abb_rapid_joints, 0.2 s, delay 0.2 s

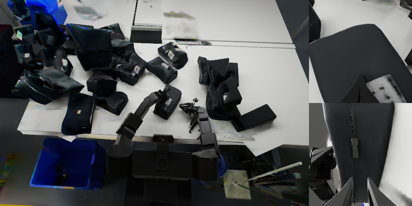R joints -23 19 14 -64 -103 0 62, 515 -142 54, 38 90 -21, -8 -19 -98, 20. L joints 40 -6 -36 67 28 -22 -49, 573 -36 95, 48 -59 -65, -79 -62 -3, 0. Camera -149 20 1331, 47 3 -88, 6 -100 -1
T_ROB_R: MoveAbsJ [-23.3,19.2,14.4,-63.9,-102.6,0.4,62.2], vmax, fine, tool0;
T_ROB_R: g_MoveTo 20.4;
T_ROB_L: MoveAbsJ [40.3,-5.6,-35.6,66.7,27.7,-22.3,-48.6], vmax, fine, tool0;
T_ROB_L: g_MoveTo 0.0;

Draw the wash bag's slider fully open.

T_ROB_R: MoveAbsJ [-26.6,18.4,15.3,-58.8,-102.3,2.2,63.1], vmax, fine, tool0;
T_ROB_R: g_MoveTo 19.7;
T_ROB_L: MoveAbsJ [38.8,-6.5,-35.9,65.7,27.6,-22.1,-49.2], vmax, fine, tool0;
